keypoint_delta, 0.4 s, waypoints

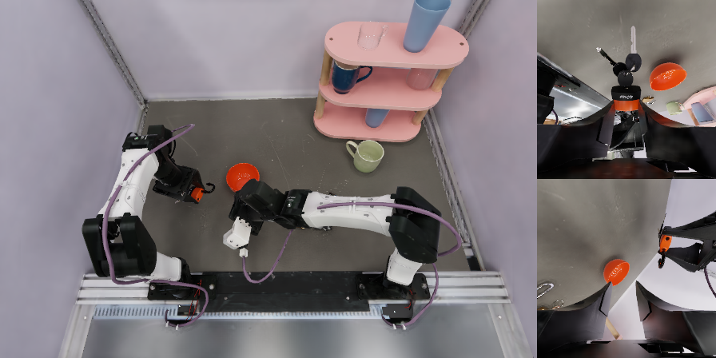R -106 800 376, -66 70 28, -65 -71 27, 47. L -243 796 400, 15 99 4, 36 -9 93, 42. Camera 949, -3 87 49, 100 4 0

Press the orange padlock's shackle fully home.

R494479488449457524471426503 L499497492478506455508497533
